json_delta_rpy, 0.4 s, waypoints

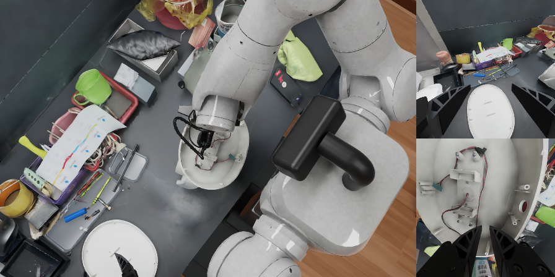R 279 -38 210, 19 -6 -98, 90 42 15, 16. L 257 405 219, 74 -32 -58, -39 -92 0, 90. Camera 102 193 1209, 14 -18 -97, -81 -59 0

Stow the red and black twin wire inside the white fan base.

{"right": {"position": {"x": -3.9, "y": 0.3, "z": 11.6}, "rotation": {"roll": 0.0, "pitch": 0.0, "yaw": 0.1}}}
